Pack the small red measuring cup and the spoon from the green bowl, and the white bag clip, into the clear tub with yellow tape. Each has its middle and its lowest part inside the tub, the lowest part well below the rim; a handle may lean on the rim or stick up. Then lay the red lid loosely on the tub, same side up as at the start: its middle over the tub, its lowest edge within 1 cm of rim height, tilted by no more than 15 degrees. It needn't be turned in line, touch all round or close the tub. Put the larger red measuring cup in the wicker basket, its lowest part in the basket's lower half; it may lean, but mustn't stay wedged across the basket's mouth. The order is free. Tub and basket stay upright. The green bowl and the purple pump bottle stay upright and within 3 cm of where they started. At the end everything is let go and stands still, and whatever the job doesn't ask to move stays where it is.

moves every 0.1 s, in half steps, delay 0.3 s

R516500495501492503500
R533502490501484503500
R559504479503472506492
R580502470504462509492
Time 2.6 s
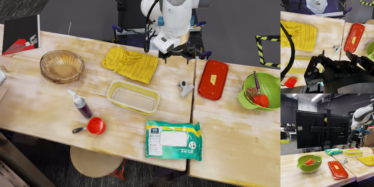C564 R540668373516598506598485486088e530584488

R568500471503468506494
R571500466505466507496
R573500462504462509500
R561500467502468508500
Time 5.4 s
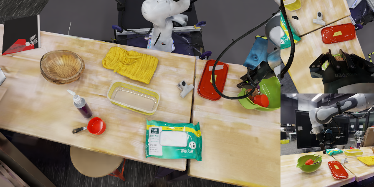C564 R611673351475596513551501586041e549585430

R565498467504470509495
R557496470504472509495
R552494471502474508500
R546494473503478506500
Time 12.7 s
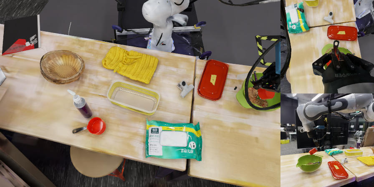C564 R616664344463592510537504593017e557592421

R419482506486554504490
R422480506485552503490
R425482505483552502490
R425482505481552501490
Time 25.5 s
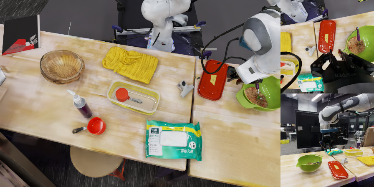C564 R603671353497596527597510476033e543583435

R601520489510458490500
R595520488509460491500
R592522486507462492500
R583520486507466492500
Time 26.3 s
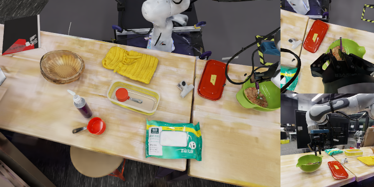C564 R627673355493595531599503511033e553590422

R539516487505482496500
R536516488504484497500
R534516487504486497500
R535516489502486496500
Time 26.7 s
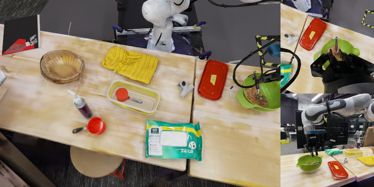C564 R633674355492594532598502519033e556593419

R535516489502486496500
R530516491502488496500
R524516490502490496500
R516516491502492496500
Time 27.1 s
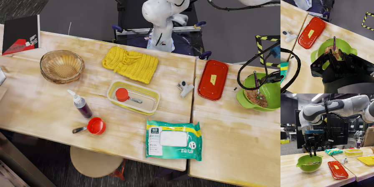C564 R636674355491594532597501523033e558595417

R513516489504492497500
R512516491503494499500
R512516491501494498500
R511514492
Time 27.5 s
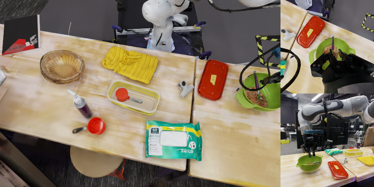C564 R637674355491594533597501525033e559596416

R509510496
R505504496
R502500496
hold
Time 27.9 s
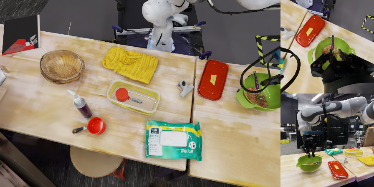C564 R639676354490594533596500527033e560597414

hold
hold
hold
hold
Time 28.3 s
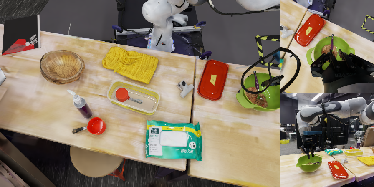C564 R639676354491594533596500528033e561598414

hold
R494516506500498500500
R492534511500494500500
R489550517500494500500
R487558520
R484554521500496500500
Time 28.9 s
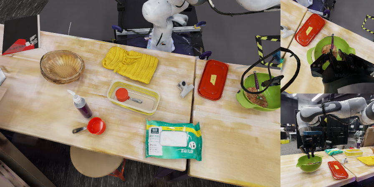C564 R639677354490594533596500529033e561598414

R485546519
R485530515
R485522515
R488518514
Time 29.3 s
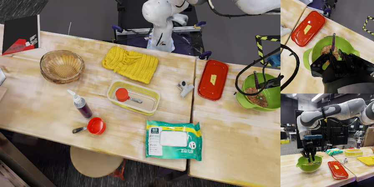C564 R639685356489594534595500531033e561598414

R488516514
R488518514
R488518514
R488518514
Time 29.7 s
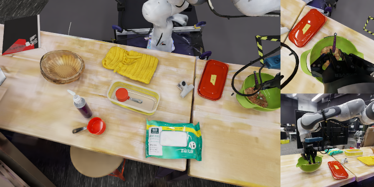C564 R638688357489594534595500531033e560598414

R489512512
R490506510
R491502509
R492500507
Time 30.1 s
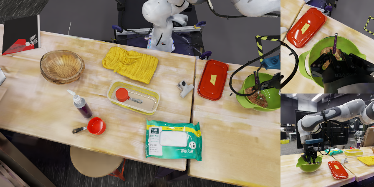C564 R638691357489594534595500531033e560597415

R492500507498500499466
R493500505498500499466
R495500504500500500469
R499500502500500500479
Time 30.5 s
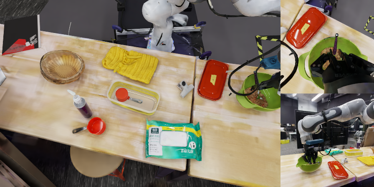C564 R637691358489594533595500531031e560596415

R502500501501500498486
R503502499501500498486
R504500500501500498486
R504500502
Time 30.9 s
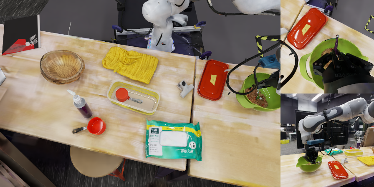C564 R636691359489594532595500531014e559595416

R505500503
R505500503
R505500503
R504500502
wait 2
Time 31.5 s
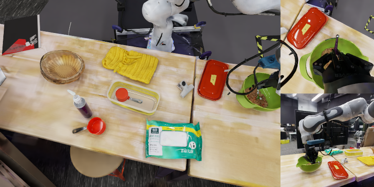C564 R636691358489594532595500532014e559595416

hold
R503476499
R503452499
R496414498
R488382501502498501490
R462366498500494500490
R443364496498490499490
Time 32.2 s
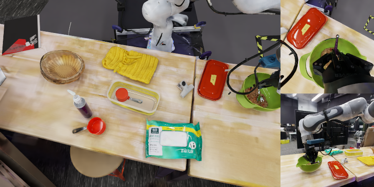C564 R637688358490594532595499532014e558594417

R421396494498486499490
R410426494498484499490
R404452496499484497490
R396476498498482499490
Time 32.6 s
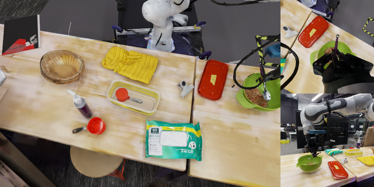C564 R631670357490595530594499535014e555591422

R390490502496482498490
R390496502496482498490
R415498502495486497490
R418498501495486497490
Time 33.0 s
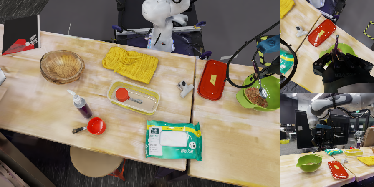C564 R618664355490595528590497543014e549586428

R414500499493486496490
R404500496493484496490
R420500497493488496490
R416498496493486496490
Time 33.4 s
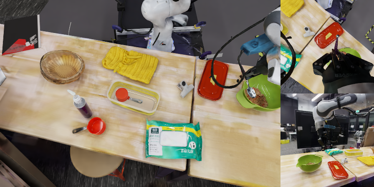C564 R605665355489596526587496550014e544583434

R413498496491484495490
R404498493491482495490
R420498496492486498490
R417496494492486498490
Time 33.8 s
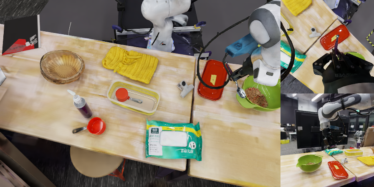C564 R593665354490597524583495556014e541581440

R414498495492484498490
R403498491490482497490
R419498490491484500490
R414496490491484500490
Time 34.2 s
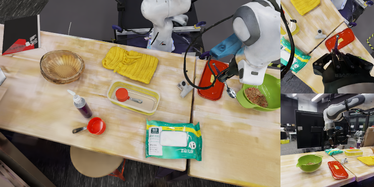C564 R582666353491597521579494561014e538580446

R412496491491482500490
R402496488491480500490
R419496490491484500490
R416496491491484500490
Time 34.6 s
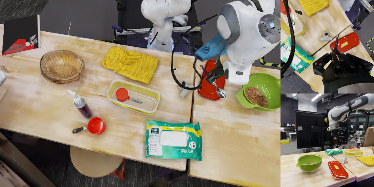C564 R570667352493598519574493567014e535579451

R413496489491482500490
R402496488491480500490
R419494490493486501490
R417494489491484500490
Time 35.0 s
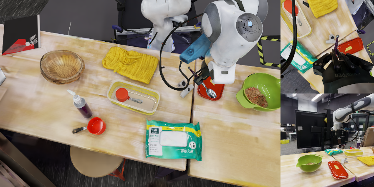C564 R559667351494599516569493572014e533578454

R414494487491482500490
R403496486491480500490
R421494491493484501490
R419496490493484501490
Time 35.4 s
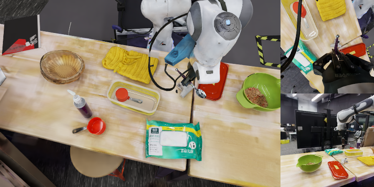C564 R547668349495599513563493577014e531578457

R415496488493482501490
R403496486491480500490
R420494489493486501490
R417494489493486501490
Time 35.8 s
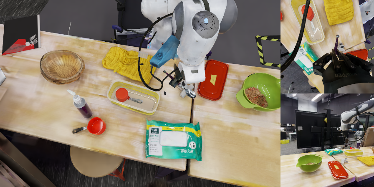C564 R535668348496599510557494582014e530578459

R414494487493482501490
R403494486493480501490
R420494489493484501490
R418500488493484501490
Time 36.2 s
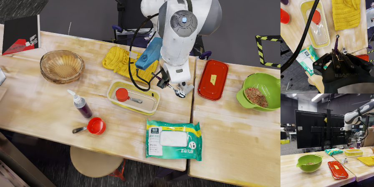C564 R524669347498600507551495586014e528578460

R416506487493482501490
R407512486495482502490
R404528484495482502490
R405544483495482502490
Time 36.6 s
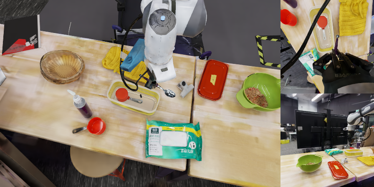C564 R512670346500600504545496589014e527579460

R421548482496484503490
R436564484498488504490
R448572483499490502490
R461562484499492502490
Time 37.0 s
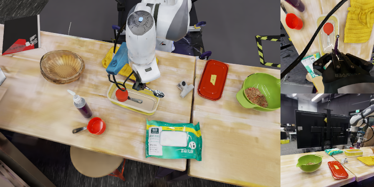C564 R499675346502600501538499592014e525579458

R472562485499494502490
R481554485
R487550486
R489540487
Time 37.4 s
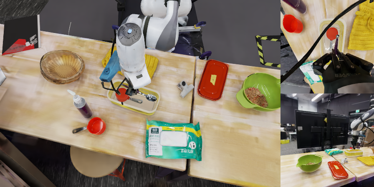C564 R494685345501600501535499594014e524579454

R491534488
R491526488
R491522488
R491518486
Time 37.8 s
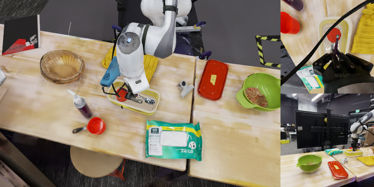C564 R493692345501600501534499594014e524579450

R491518486
R491518486
R492518489
R492512489
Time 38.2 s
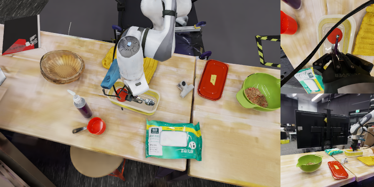C564 R493696345501600501534499594014e524579449

R492506489
R491502486
R491498486
R492498489
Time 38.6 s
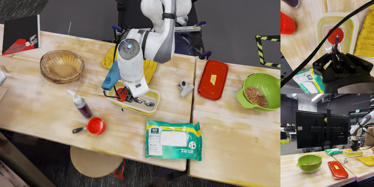C564 R493698345501600501534499594014e524579447

R494498490
R499498490
R500500491
R504500493
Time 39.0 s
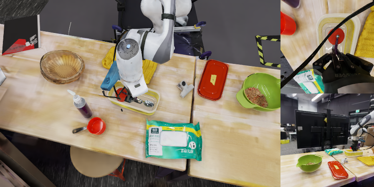C564 R492698345501600500534500594014e524580447

R502500496
hold
hold
R501498503
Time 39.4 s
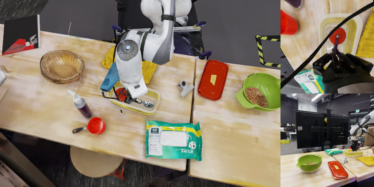C564 R492698343501600500533500594014e524580446

R501498503
R503498504
R503498504
R503498504
R503498504
R503498504
R503498504
R503498504
R503498504
R503498504
R501498503
hold
R501498503500498500514
R501498503500498500512
R500500500500498500512
R500500500
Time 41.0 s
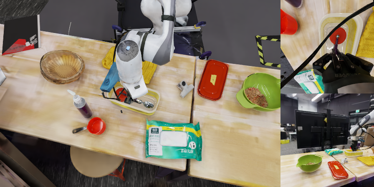C564 R492698344501600500533500594014e524580446

hold
hold
hold
hold
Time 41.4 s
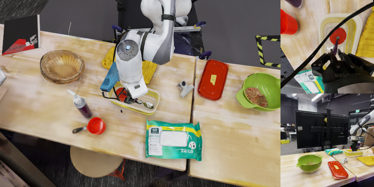C564 R492698344501600500533500594026e524580446

hold
hold
hold
hold
hold
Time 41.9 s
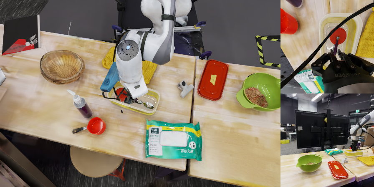C564 R492698344501600500532499595026e524580447

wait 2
R502480501
R504458502
R521424507500506500500
R537394511499510502500
R558402518498516504507
R573420526498520504507
R576444532499522506505
R578472537499522506505
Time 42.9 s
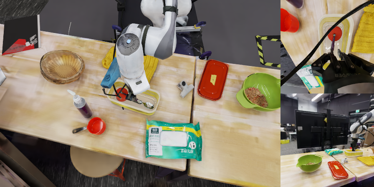C564 R497687345503600501535498594028e524579453

R580490541501524507505
R580502541501524507505
R582506542501526507505
R583508540499526506505
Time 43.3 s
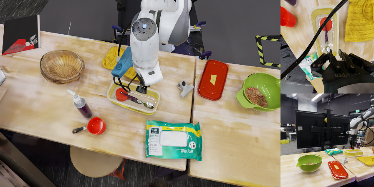C564 R510680348503600500544499590039e526579462

R581506539498526504500
R582506538498526504505
R586506535496526503505
R588506534496526503500
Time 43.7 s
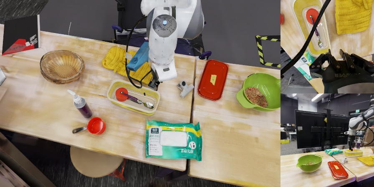C564 R523681354501600502553498585044e527579467

R585508532496526503504
R576508527495524502500
R566506522496522500500
R553506515496518500500
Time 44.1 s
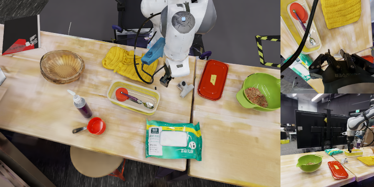C564 R536682359500600502561498579049e528580472

R540504510494516499500
R535504507495514502500
R529504505495512502500
R528504504495512502500
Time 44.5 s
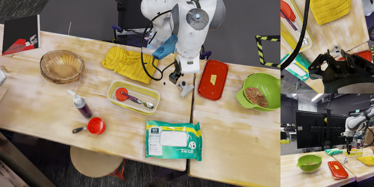C564 R544683363500600503567498574053e529580475

R526504503494510499500
R524502502494510499500
R524502502494510499500
R522502501495510502500
